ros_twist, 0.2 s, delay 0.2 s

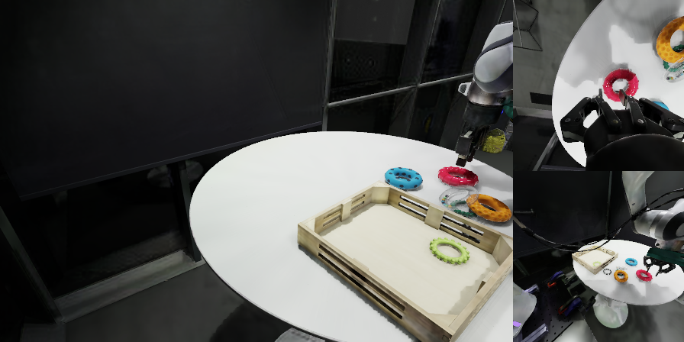R 615 -296 56, 2 0 -100, -13 99 0, 42. Camera 280 560 436, 77 -42 -47, -50 -86 -5

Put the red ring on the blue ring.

twist: {linear: {x: 0.000, y: 0.000, z: 0.000}, angular: {x: 0.00, y: 0.00, z: 0.00}}
gripper: {position: 0.042}
